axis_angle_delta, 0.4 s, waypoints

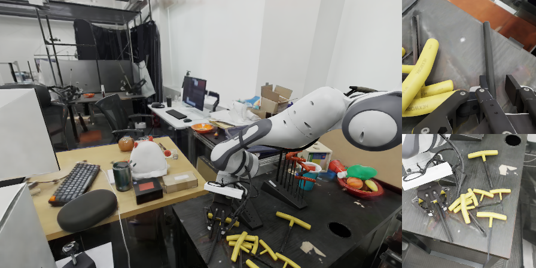R 620 212 14, -31 58 -75, 88 47 0, 28. Camera 251 595 618, 71 -60 -36, -64 -77 1

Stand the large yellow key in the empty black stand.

position: 0.0 -0.1 -0.1; rotation: -0.81 -0.10 0.57 0.9; gripper: 0.0
